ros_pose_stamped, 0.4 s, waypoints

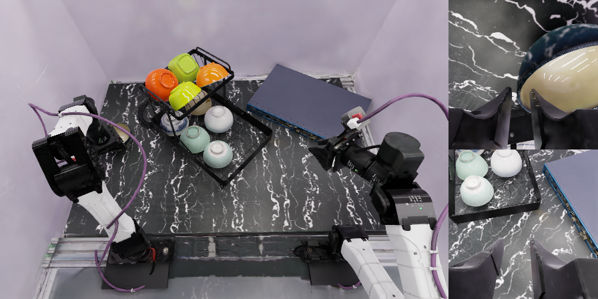R 219 -209 287, 78 56 -27, 58 -82 0, 30. L 365 431 68, 8 5 -100, 81 57 9, 21. Camera -126 25 850, 51 2 -86, 0 -100 -2
right_pose: {position: {x: 0.2189, y: -0.2091, z: 0.2872}, orientation: {x: -0.760, y: -0.242, z: -0.574, w: 0.183}}
right_gripper: {position: 0.0299}
left_pose: {position: {x: 0.3649, y: 0.4309, z: 0.0681}, orientation: {x: 0.459, y: 0.887, z: 0.040, w: 0.022}}
left_gripper: {position: 0.0215}

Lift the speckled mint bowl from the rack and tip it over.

right_pose: {position: {x: 0.2190, y: -0.2091, z: 0.2874}, orientation: {x: -0.760, y: -0.242, z: -0.575, w: 0.183}}
right_gripper: {position: 0.0296}
left_pose: {position: {x: 0.3560, y: 0.4028, z: 0.1011}, orientation: {x: 0.558, y: 0.820, z: 0.122, w: 0.049}}
left_gripper: {position: 0.0684}
